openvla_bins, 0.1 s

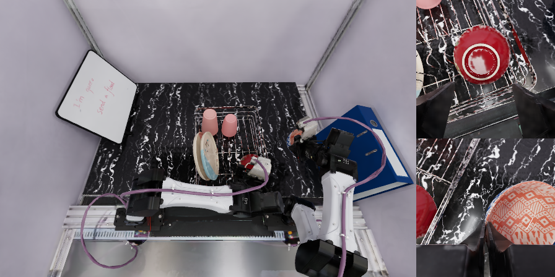R 333 34 759, -32 -35 88, 89 -42 16, 4. L 169 145 729, 30 -49 82, 95 25 -19, 77. Camera 854, -1 -51 -86

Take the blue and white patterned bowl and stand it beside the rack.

134 135 131 123 135 119 0 128 128 128 128 128 128 229
